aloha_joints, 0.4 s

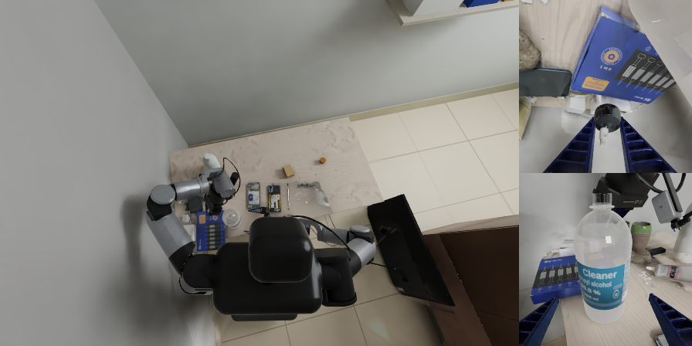R joints -28 -49 79 -105 -24 -18 -87, 213 73 120, 21 97 -14, 98 -21 1, 103. L joints -84 59 -93 -103 91 90 85, 258 276 132, -31 34 -89, -85 -51 10, 29. Camera 65 31 1279, 33 -2 -94, -2 -100 1
[-1.463, 1.023, -1.630, -1.802, 1.592, 1.569, 1.485, 0.28, -0.494, -0.850, 1.383, -1.828, -0.427, -0.307, -1.522, 0.99]

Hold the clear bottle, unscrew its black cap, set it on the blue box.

[-1.331, 1.098, -1.663, -1.850, 1.444, 1.348, 1.523, 0.14, -0.490, -0.892, 1.388, -1.854, -0.426, -0.329, -1.516, 1.00]
